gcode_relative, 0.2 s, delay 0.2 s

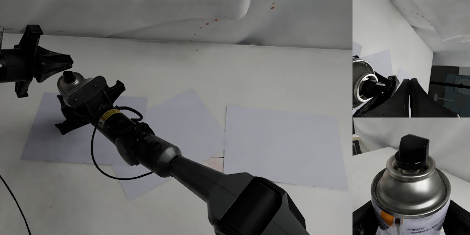R 414 262 159, 61 76 -20, 78 -63 0, 60. L 412 254 263, 59 -66 -47, 20 -44 88, 0. Camera 15 -8 725, 53 6 -85, 10 -99 0

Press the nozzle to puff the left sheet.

T1 G91 G1 X0.0 Y0.0 Z0.0 A0.0 B0.0 C0.0 S19.4
T2 G91 G1 X0.1 Y-0.9 Z-8.4 A0.0 B0.0 C-0.2 S0.0
